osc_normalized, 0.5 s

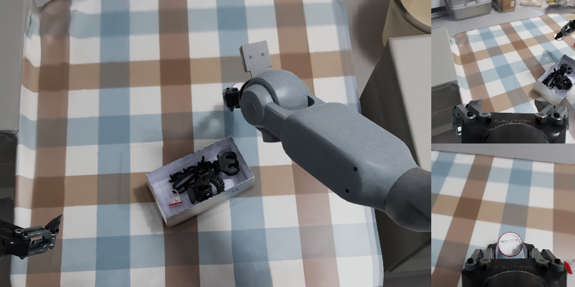R 654 -93 91, 49 9 -87, 17 -99 -1, 42. L 397 258 230, 62 -25 -75, -37 -93 0, 90. Camera 110 -14 1171, 38 -2 -93, -5 -100 0

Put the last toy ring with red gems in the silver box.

[-0.023, 0.015, 0.005, -0.006, -0.002, 0.041, 1.00, 0.000, 0.000, 0.000, 0.000, 0.000, 0.000, -0.78]
